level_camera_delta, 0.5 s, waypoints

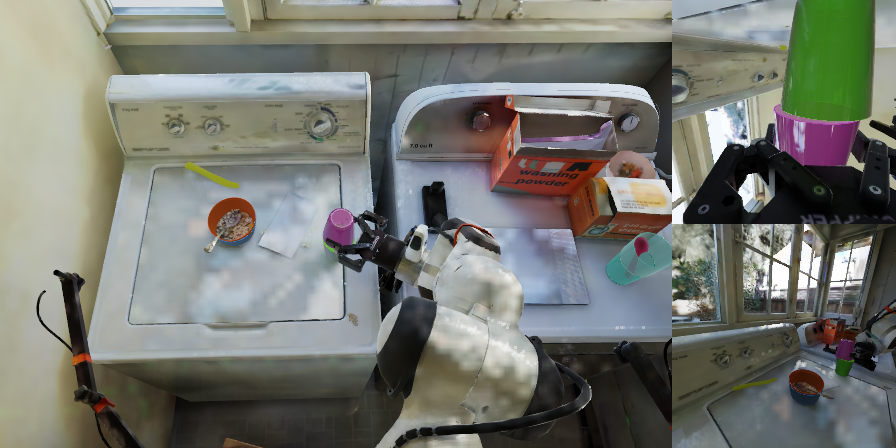R 8 973 484, -88 3 48, -48 -2 -88, 71. Camera 1090, 1 89 45, 100 -1 0

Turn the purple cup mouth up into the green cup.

R501446496429502538459
